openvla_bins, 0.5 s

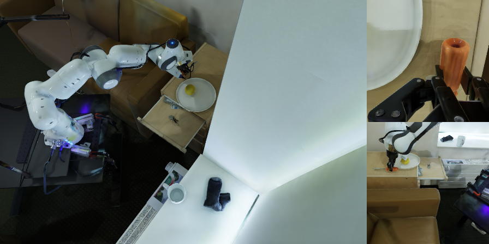R 4 -342 1610, 18 26 95, -74 -60 31, 29. Camera 1354, -1 -46 -89

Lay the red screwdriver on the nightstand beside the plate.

128 131 137 128 127 128 1
